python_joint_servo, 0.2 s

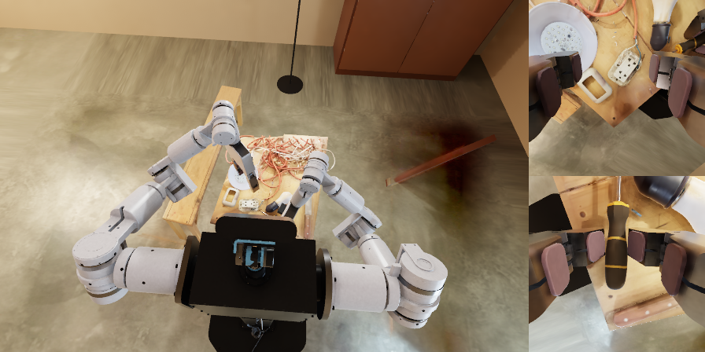R joints 147 -96 39 95 -131 118 8, 337 -77 29, 8 15 -98, 90 -44 1, 26. L joints -151 -100 142 -91 -56 120 -29, 472 82 165, 0 -14 -99, -79 -61 8, 101. Camera -142 -23 1273, 50 3 -86, 8 -100 1
right.servo_j([2.558, -1.676, 0.672, 1.655, -2.291, 2.053, 0.137])
right.gripper.move(0.026)
left.servo_j([-2.630, -1.749, 2.483, -1.594, -0.972, 2.096, -0.502])
left.gripper.move(0.101)

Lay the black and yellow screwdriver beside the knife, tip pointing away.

right.servo_j([2.571, -1.679, 0.689, 1.655, -2.275, 2.064, 0.136])
